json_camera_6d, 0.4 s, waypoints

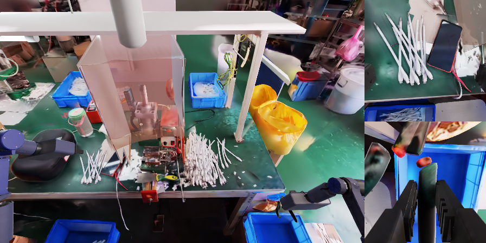R 486 390 783, -6 64 77, 100 1 7, 14. L -468 135 731, 20 28 94, 97 -20 -15, 82. Base. Camera 793, 0 -74 -67
{"right": {"position": [0.486, 0.390, 0.783], "rotation": [-0.039, -0.770, 0.637, 0.997, 0.008, 0.072], "gripper": 0.014}, "left": {"position": [-0.468, 0.135, 0.731], "rotation": [-0.145, -0.938, 0.315, 0.969, -0.198, -0.146], "gripper": 0.082}, "base": [0.000, 0.000, 0.000]}

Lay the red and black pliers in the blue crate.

{"right": {"position": [0.510, 0.507, 0.853], "rotation": [-0.007, -0.776, 0.631, 0.995, 0.058, 0.082], "gripper": 0.000}, "left": {"position": [-0.468, 0.135, 0.731], "rotation": [-0.145, -0.938, 0.314, 0.969, -0.199, -0.146], "gripper": 0.082}, "base": [0.000, 0.000, 0.000]}
